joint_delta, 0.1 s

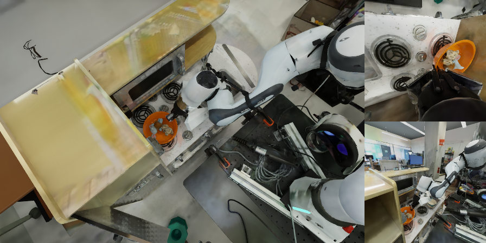R joints -45 78 49 -108 -90 155 56, 583 170 100, 18 33 -93, -6 94 33, 6. Camera 306 333 973, 25 -20 -95, -63 -78 0

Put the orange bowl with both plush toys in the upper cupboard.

R494486501484502495504494
